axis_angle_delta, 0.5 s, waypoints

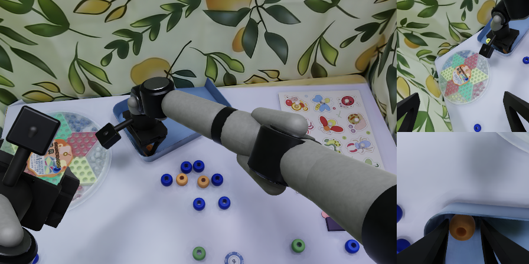R 485 111 26, -16 6 -98, 90 42 -12, 34. L 282 239 368, 80 -2 -59, -34 -83 -43, 89. Camera 12 48 827, 53 -7 -85, -13 -99 0

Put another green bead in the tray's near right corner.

right position: -1.5 -1.0 5.7; rotation: -0.21 -0.87 -0.45 1.5; gripper: 3.4
